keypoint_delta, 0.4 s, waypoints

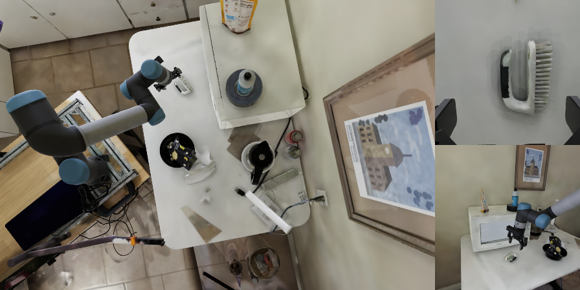R -227 1387 403, 13 99 10, 78 -17 60, 85. Camera 1525, 0 100 6, 100 0 0

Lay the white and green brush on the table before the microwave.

R497493499496501498503499504
